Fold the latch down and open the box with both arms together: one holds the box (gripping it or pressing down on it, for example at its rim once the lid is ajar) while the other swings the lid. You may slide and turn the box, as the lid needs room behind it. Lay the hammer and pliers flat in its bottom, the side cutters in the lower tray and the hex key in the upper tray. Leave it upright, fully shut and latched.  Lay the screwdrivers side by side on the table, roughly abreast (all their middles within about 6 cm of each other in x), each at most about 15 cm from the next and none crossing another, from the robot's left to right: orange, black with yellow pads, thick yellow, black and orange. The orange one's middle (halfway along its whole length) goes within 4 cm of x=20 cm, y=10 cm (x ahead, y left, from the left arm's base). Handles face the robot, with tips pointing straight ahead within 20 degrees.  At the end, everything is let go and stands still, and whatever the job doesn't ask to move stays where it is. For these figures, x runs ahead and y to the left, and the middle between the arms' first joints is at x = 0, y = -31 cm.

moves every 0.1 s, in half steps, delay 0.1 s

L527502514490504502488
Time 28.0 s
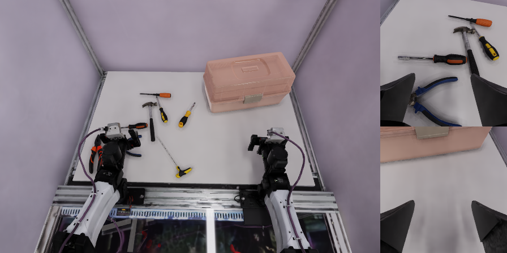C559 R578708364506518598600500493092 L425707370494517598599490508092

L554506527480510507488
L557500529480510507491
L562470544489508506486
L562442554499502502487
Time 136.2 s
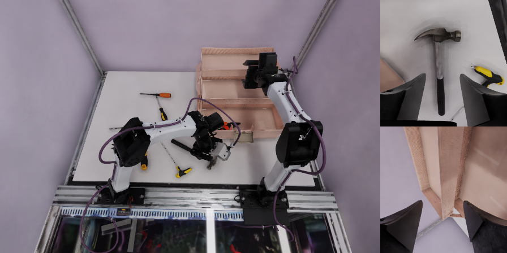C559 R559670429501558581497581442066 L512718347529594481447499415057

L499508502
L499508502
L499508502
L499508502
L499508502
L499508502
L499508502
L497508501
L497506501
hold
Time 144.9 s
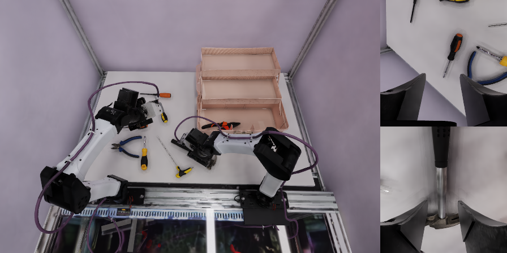C559 R515732349481595527550486585049 L440687379516578561534554423057

R485514509501500507500
R485514509501500507500
R489514506
R489514506
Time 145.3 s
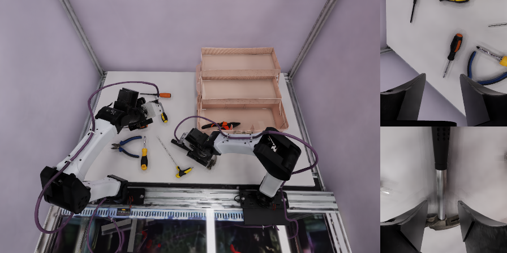C559 R514732349480594527550486585048 L440687379516578561534554423057

R489514506500502504460
R491514507500502504460
R494512504500502504463
R497502501501502503489
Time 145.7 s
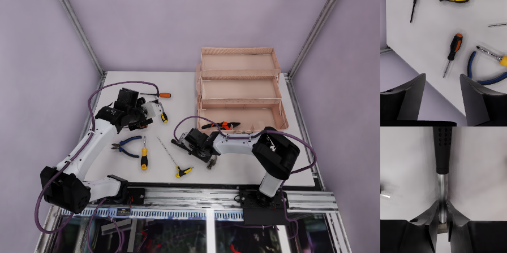C559 R513732350479594528550486585012 L440687379516578561534554423057

R497502501499502502489
R497502501499502502489
R497480501
R500458500
R502432496
R502406494
R503388493
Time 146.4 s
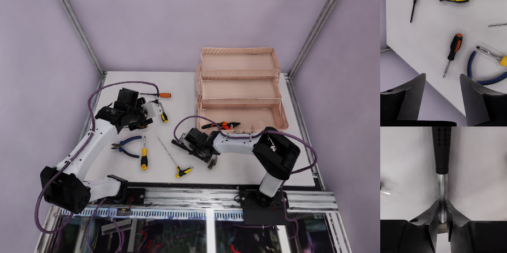C559 R514731349482595526550486586012 L440687379516578561534554423057

R495378496504502510490
R489402500506502511490
R489430500504502510490
R488456502503502508490
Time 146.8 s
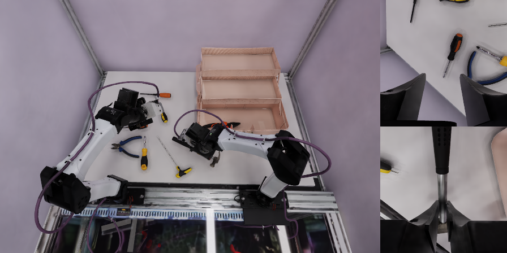C559 R516720347482595526550486586012 L440687379516578561534554423057

R490464504503502508490
R483464508506502511490
R478462510507502514490
R477464512507502514490
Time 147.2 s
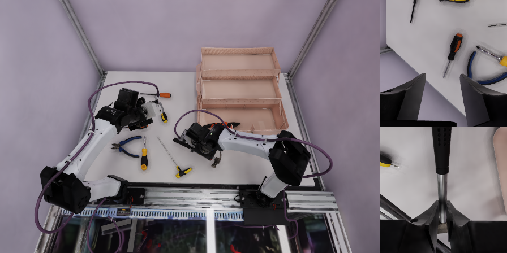C559 R517719346484596525549486586012 L440687379516578561534554423057

R480468511505502513490
R487482505503502508490
R496496500
R501506498
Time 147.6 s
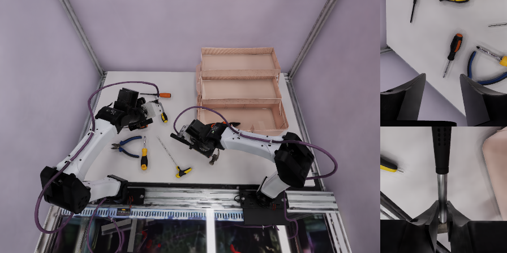C559 R514714348478593528550486585012 L440687379516578561534554423057

R501506498
R501506498
R501506498
R501506498
R501506498
R501506498
R501506498
R501506498
R507470503
R512434507
R536398522499496497490
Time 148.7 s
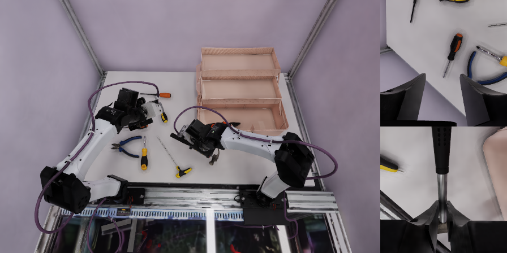C559 R514713348479594527551487585012 L440687379516578561534554423057

R554372536501492498490
R581390545502488496490
R594416540499484491490
R595444532498480488490
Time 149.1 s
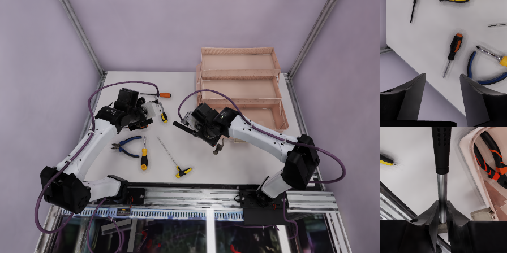C559 R520698355477593529552486584012 L440687379516578561534554423057

R567468516496480490490
R563470520497478492490
R563466527500476496490
R573460538503476499490
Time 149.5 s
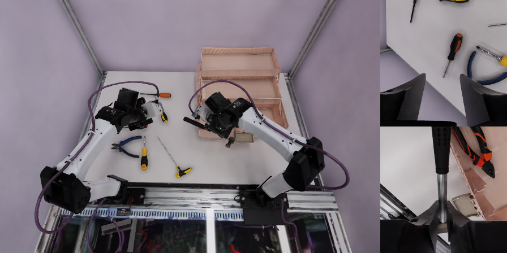C559 R531694359481595526548486587012 L440687379516578561534554423057

R560466532504480500490
R559470529504478500490
R557476529504476502490
R568478540506476502490
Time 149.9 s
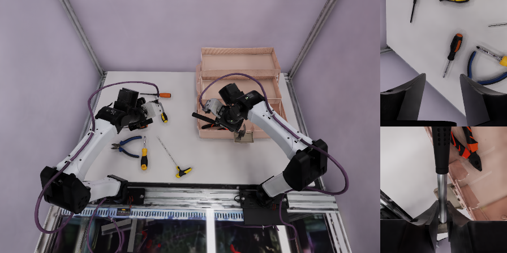C559 R541691366481595525544485588012 L440687379516578561534554423057

R558478533506480502490
R555482534506478501490
R552486535507476503490
R561492541507474505490
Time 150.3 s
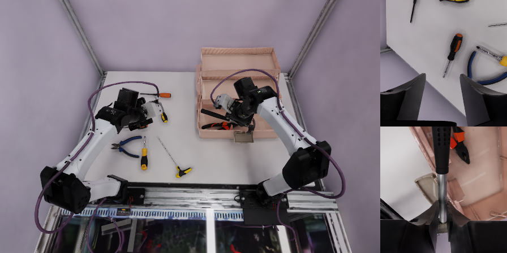C559 R552690371480594526541484590012 L440687379516578561534554423057

R552496535506480502490
R551500539506478502490
R547504544507476503490
R556508552509474504490
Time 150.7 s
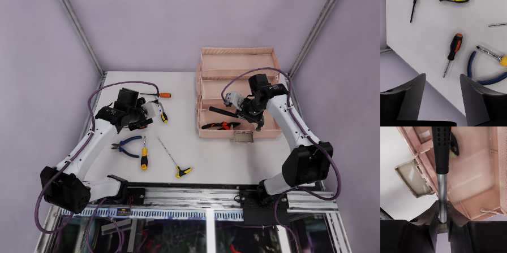C559 R562690376479594527537482591012 L440687379516578561534554423057

R548504546509480504490
R546506550512478503490
R543508553514476504490
R552512561515476506490
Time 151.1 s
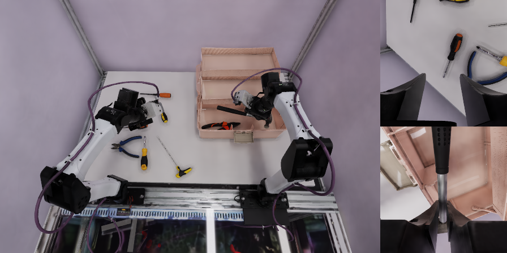C559 R572693381479594527532480593012 L440687379516578561534554423057

R545508552513482505490
R536524548515482506490
R525540543515480506490
R520552539513480505490
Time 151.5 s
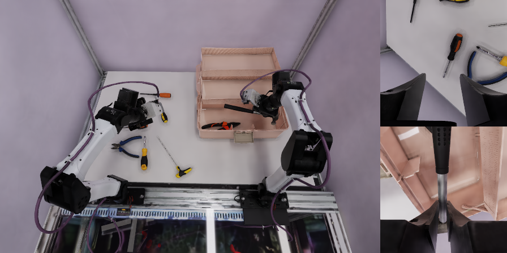C559 R581696387478593531529476593012 L440687379516578561534554423057

R513582525506484507490
R505596515502488505490
R492588509504488506490
R490586519506490507490
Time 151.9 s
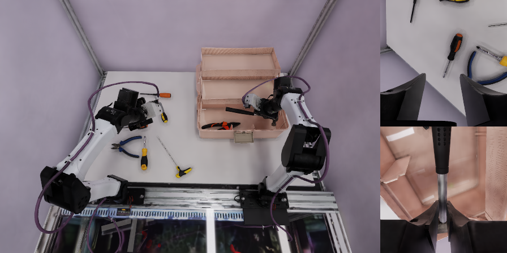C559 R585706390477592531525474593012 L440687379516578561534554423057

R489584530508490508490
R490576535506492507490
R488576543506492507490
R489574552506492507490
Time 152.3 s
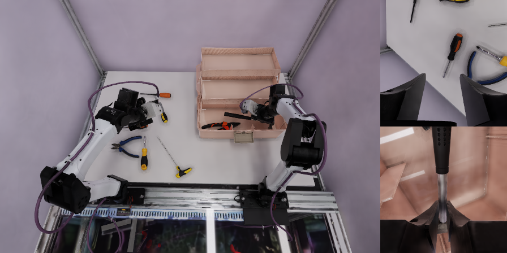C559 R585718392477592532524474593012 L440687379516578561534554423057

R491568542506494507490
R489566526503494508490
R486540512503494508490
R485522505503492508490
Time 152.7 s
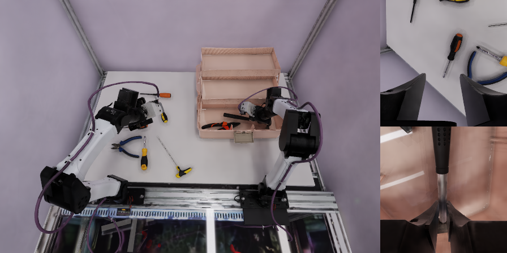C559 R586728398477592533524473593012 L440687379516578561534554423057

R485514500501492507490
R484512496501492507490
R483514493499492508518
R484514491499494508518
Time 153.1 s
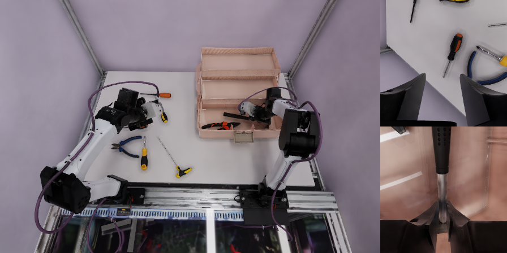C559 R586728399477591534524471593012 L440687379516578561534554423057

R486512492497494507516
R492514488494496504500
R497514486493498501500
R500514485494498499500
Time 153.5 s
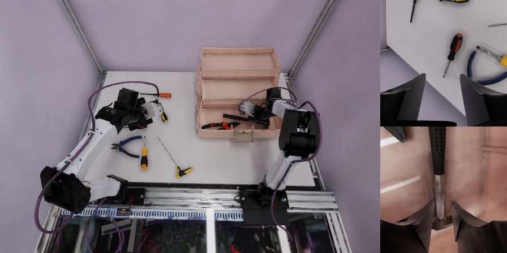C559 R584728400473589536523470593029 L440687379516578561534554423057

R502514486494500499500
R503484482494500499500
R503452482
R503416462498502499505
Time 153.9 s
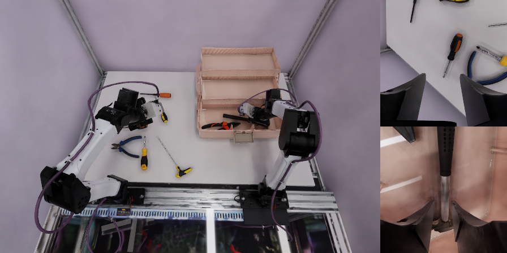C559 R583730398472590533522473594029 L440687379516578561534554423057

R502378449503502499505
R504340460505502498518
R504328469503502499515
R505342487501502498521
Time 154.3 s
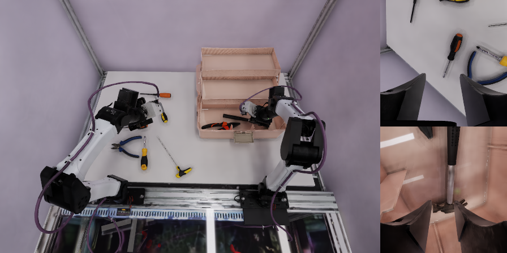C559 R583716392472590532521473594042 L440687379516578561534554423057

R507364490498502499511
R505412478496502500508
R506444476
R504468480
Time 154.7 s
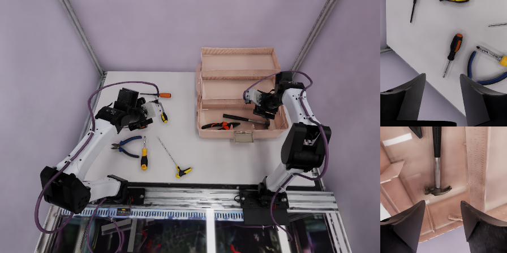C559 R583699393472590533521472594058 L440687379516578561534554423057

R505472487
R506468496
R506468501507502499500
R506468502507502499500
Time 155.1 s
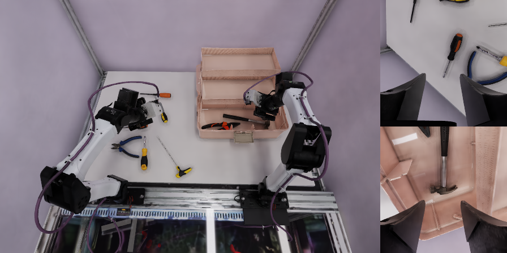C559 R583699391472591529521476595058 L440687379516578561534554423057

R505472504507502499500
R502484505
R501496503
R502504501
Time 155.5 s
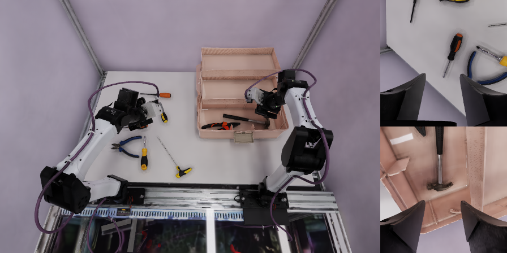C559 R583695391472590533522472594058 L440687379516578561534554423057

R502504501
R502504501
R501504503
R501504503
R501504503
R502506501
R502506501
R500506500
R500506500 L496504498498488495500
R500506500 L493508497493478491500
R500506500 L488512493489464485509
R500504500 L484516491485454479509
L483514489484446476511
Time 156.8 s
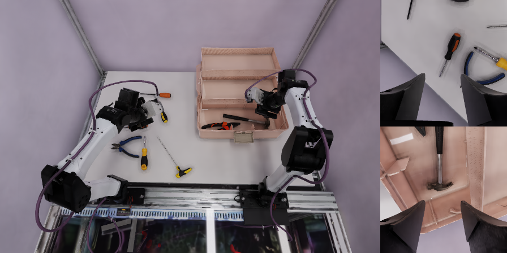C559 R583695391472590533522473594058 L439689378514579560541550424062

L481508490485442474505
L480504491487440475508
L480500491488440473505
L480500491489440476507
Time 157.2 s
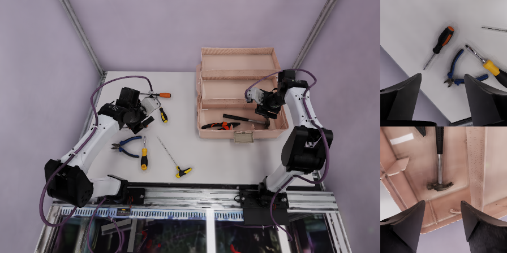C559 R583695391472590533522473594058 L437693376508583555562539432073

L482502490489440476500
L484502491489440476506
L482502490489440476500
L482502490490438476505
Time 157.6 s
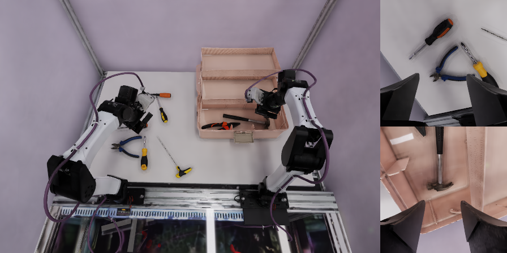C559 R583695391472590533522473594058 L435695375503586550581527448079

L482502490490438478500
L484502491490438478500
L483502493492438479500
L483502493493438482500
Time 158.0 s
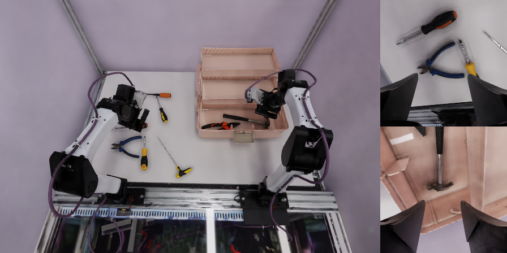C559 R583695391472590533522473594058 L433697374499589545594516471083

L484502491493438482500
L482502490493438482500
L482502492492436483500
L482502492494436484500
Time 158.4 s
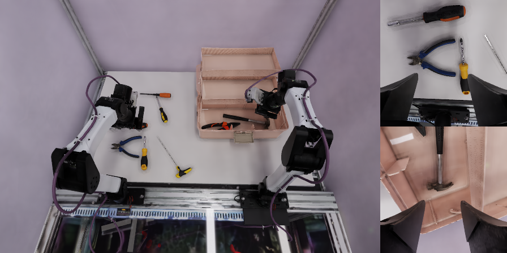C559 R583695391472590533522473594058 L431700373495592539600507496083

L483504493494436484500
L482504492493436486505
L480504491493436486505
L481506490492436488500
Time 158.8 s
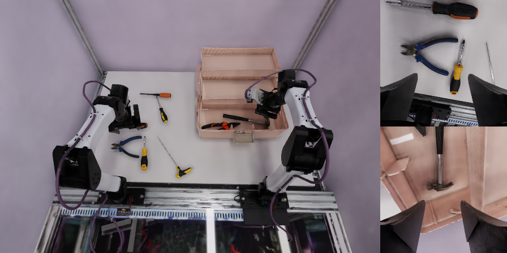C559 R583695391472590533522473594058 L428702372492594534597500524085

L482504490494436489500
L482506490493436491500
L481508490493436491500
L479510487492436492500
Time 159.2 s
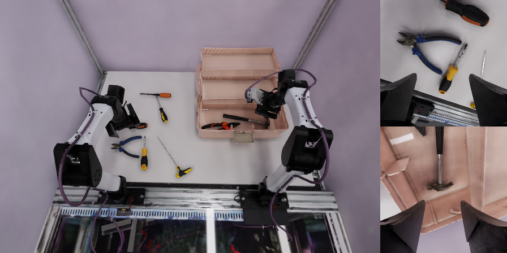C559 R583695391472590533522473594058 L426704371489596527585495552087

L478510484492434494500
L479512482490434493500
L478516480489434495500
L476518479489434495500
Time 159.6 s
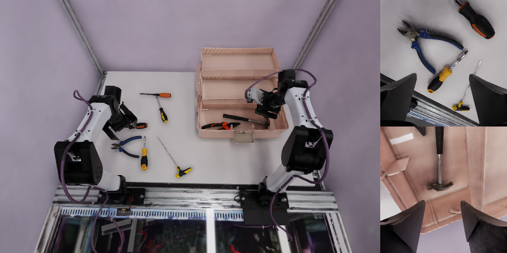C559 R584695391472590533522473594058 L424705371487597522570493571087

L477518477488434497500
L476520475488434497500
L478524471486434498500
L477526468486434498500
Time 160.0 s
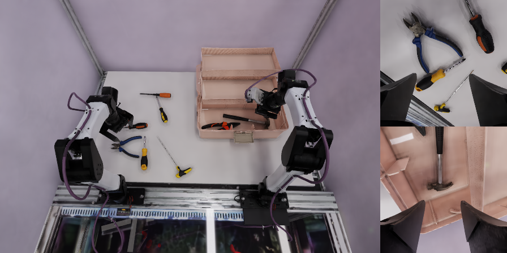C559 R584695391472590533522473594058 L421706371485597517547492588087

L478526469486436498500
L482520471487450501500
L481518472487452501500
L484518471487454501500
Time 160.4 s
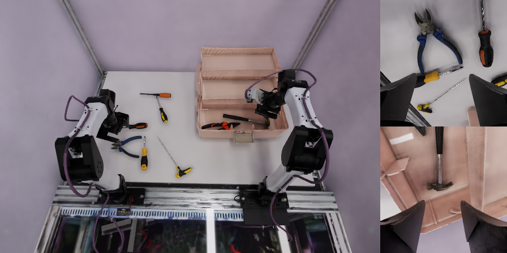C559 R584695391472590533522473594058 L419709370484598510523493597087

L482518471487456501500
L483520469485456500500
L483518469485456500500
L485516470485464500500
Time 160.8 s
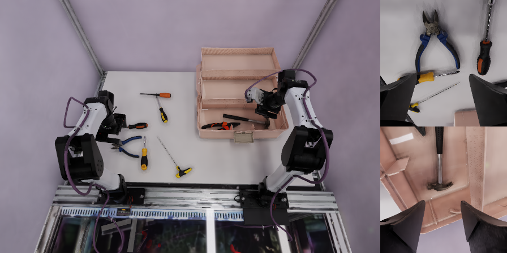C559 R584695391472590533522473594058 L417710370484598506505494600087

L488512471487476501500
L494510473488484503500
L496508474488490503500
L496508474488492503500
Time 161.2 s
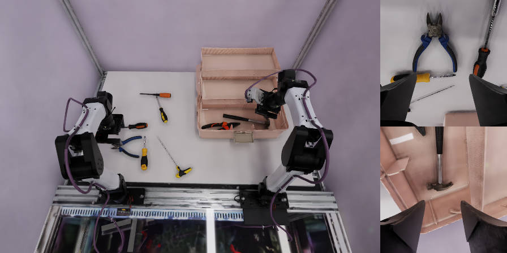C559 R584695391472590533522473594058 L416711370484599504495495600087

L494508473488494503500
L495508476488496502500
L497506481491498501500
L498502490
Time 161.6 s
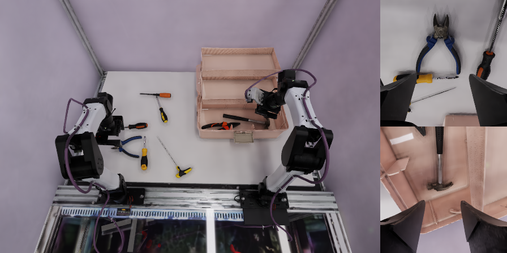C559 R584695391472590533522473594058 L416712368483599500493499600087

L497500497
hold
hold
hold
